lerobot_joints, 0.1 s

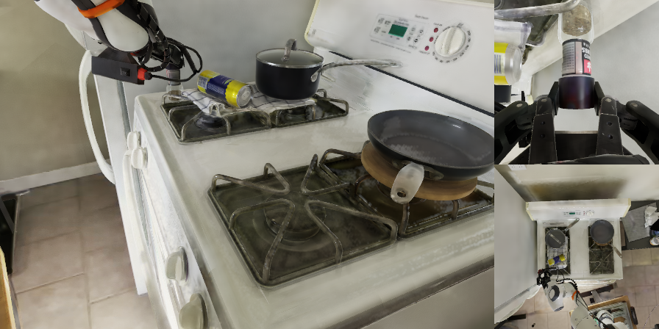R joints 26 15 8 -114 -123 169 126, 575 425 108, 76 34 -55, -41 91 -1, 41. Camera 231 -373 338, 50 68 -53, 82 -58 3
{"j1.pos": 26.2, "j2.pos": 15.3, "j3.pos": 7.9, "j4.pos": -114.4, "j5.pos": -123.1, "j6.pos": 168.7, "j7.pos": 125.7, "grip.pos": 46}

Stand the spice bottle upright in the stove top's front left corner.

{"j1.pos": 25.7, "j2.pos": 16.1, "j3.pos": 8.6, "j4.pos": -113.3, "j5.pos": -123.3, "j6.pos": 167.4, "j7.pos": 126.3, "grip.pos": 1}
